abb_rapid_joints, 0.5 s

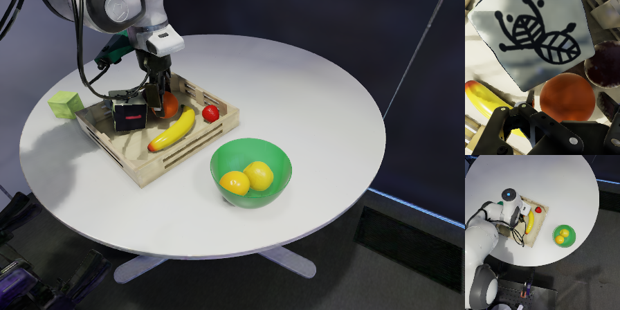R joints 12 45 -9 -101 12 146 55, 654 32 37, 0 1 -100, 85 52 1, 88. Camera 246 -438 444, 60 38 -70, 54 -84 1
MoveAbsJ [11.8,45.3,-9.1,-101.2,12.1,145.9,54.7], vmax, fine, tool0;
g_MoveTo 88.1;

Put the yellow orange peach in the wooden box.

MoveAbsJ [11.7,44.9,-9.2,-101.1,11.4,145.1,55.0], vmax, fine, tool0;
g_MoveTo 88.2;
